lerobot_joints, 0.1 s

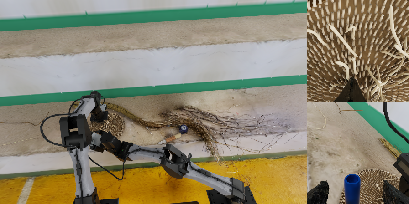R joints 66 165 142 12 10 -20, 331 366 103, 54 81 -20, 81 -45 37, 62. L joints 4 135 113 -63 0 3, 478 350 34, 9 0 -100, 0 -100 0, 0. Camera -112 31 846, 67 -3 -74, -7 -100 -3
{"right_j1.pos": 66.1, "right_j2.pos": 165.4, "right_j3.pos": 142.4, "right_j4.pos": 11.6, "right_j5.pos": 9.6, "right_j6.pos": -20.3, "right_grip.pos": 66, "left_j1.pos": 3.7, "left_j2.pos": 134.9, "left_j3.pos": 113.1, "left_j4.pos": -62.6, "left_j5.pos": 0.5, "left_j6.pos": 3.3, "left_grip.pos": 0}

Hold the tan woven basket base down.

{"right_j1.pos": 66.2, "right_j2.pos": 165.7, "right_j3.pos": 142.7, "right_j4.pos": 8.9, "right_j5.pos": 9.9, "right_j6.pos": -19.1, "right_grip.pos": 65, "left_j1.pos": 4.5, "left_j2.pos": 135.1, "left_j3.pos": 111.3, "left_j4.pos": -62.1, "left_j5.pos": 0.5, "left_j6.pos": 4.5, "left_grip.pos": 0}
